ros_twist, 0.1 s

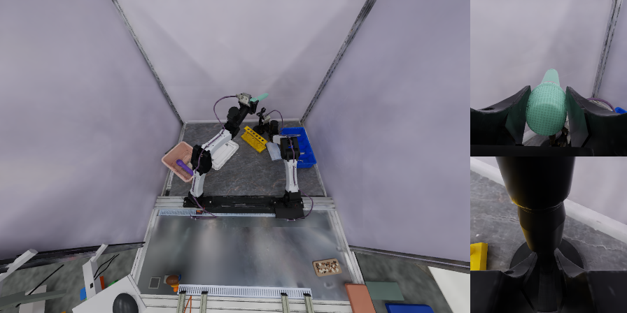R 650 -154 57, 81 54 -21, 55 -84 -2, 16. L 533 -73 420, 76 -55 35, -57 -82 -3, 45. Camera -164 12 955, 49 4 -87, 1 -100 -4

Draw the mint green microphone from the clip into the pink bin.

right_twist: {linear: {x: 0.002, y: -0.018, z: 0.000}, angular: {x: 0.00, y: 0.02, z: -0.05}}
right_gripper: {position: 0.000}
left_twist: {linear: {x: -0.012, y: 0.009, z: 0.018}, angular: {x: 0.00, y: 0.00, z: 0.00}}
left_gripper: {position: 0.000}
